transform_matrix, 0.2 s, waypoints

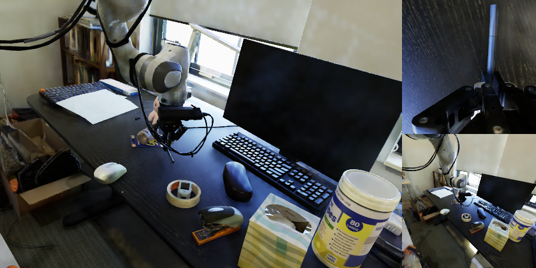R 640 90 27, 1 0 -100, -88 48 -1, 8. Camera 59 -482 483, 72 54 -43, 65 -75 15
matrix: -0.479 -0.878 0.013 0.640 -0.878 0.479 -0.004 0.090 -0.003 -0.014 -1.000 0.027; gripper: 0.008

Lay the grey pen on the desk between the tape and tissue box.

matrix: -0.630 -0.776 -0.002 0.620 -0.776 0.630 -0.004 0.052 0.005 -0.001 -1.000 0.060; gripper: 0.000
